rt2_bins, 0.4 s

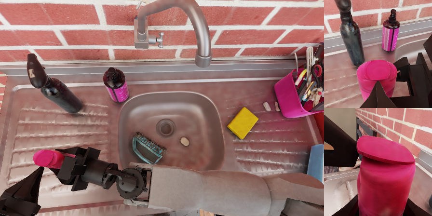R 392 302 152, 35 92 -17, 93 -35 1, 41. L 364 309 215, 87 -32 -38, -34 -94 1, 0. Camera 349 82 662, 30 -13 -94, -10 -99 10

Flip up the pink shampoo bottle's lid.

0 128 128 128 128 128 128 164 138 125 142 128 128 128 255
